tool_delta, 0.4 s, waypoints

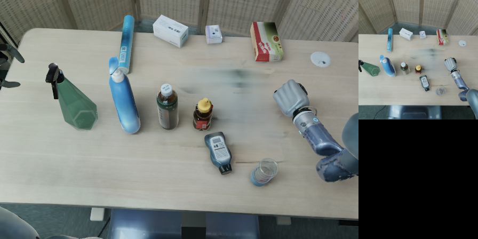R 364 780 466, 21 97 16, -59 0 81, 41, tips -42 89 115, -60 126 132, -60 81 85, -71 68 75, -75 71 47. L -420 590 446, 69 71 12, -4 -14 99, 58, tips -10 83 127, 3 134 140, 8 93 80, 28 73 79, 50 83 86. Camera 848, 0 89 46, 100 0 0

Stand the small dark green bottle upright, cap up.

R499499493499505505459t500500500 L500500500500500500506t500501499i500500500m500500500
